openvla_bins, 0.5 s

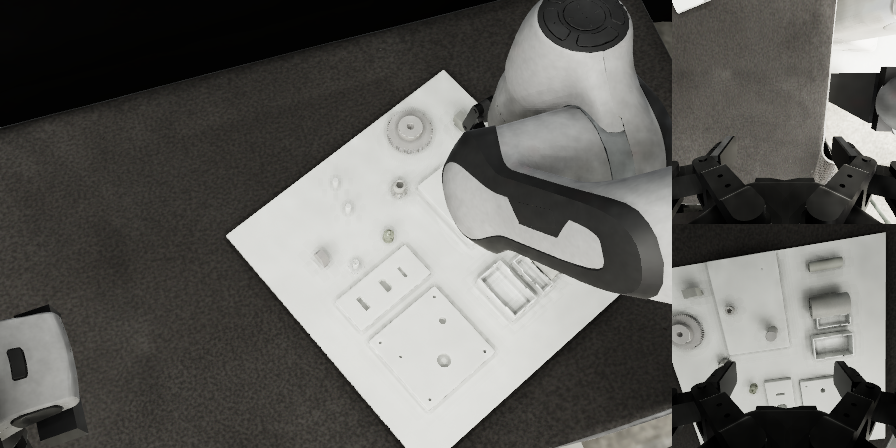R 188 -42 952, 0 35 94, 52 80 -30, 85. L -253 178 706, 3 38 92, 33 87 -37, 85. Camera 1033, 0 -36 -93

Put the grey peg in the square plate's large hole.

127 136 156 127 127 126 255 128 128 128 128 128 128 255
